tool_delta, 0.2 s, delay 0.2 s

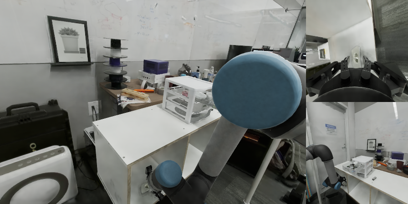R 41 617 481, -14 85 51, 46 51 -73, 46. Camera 653, 3 39 92, 100 -8 0

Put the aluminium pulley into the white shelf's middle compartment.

R502501473500500500501
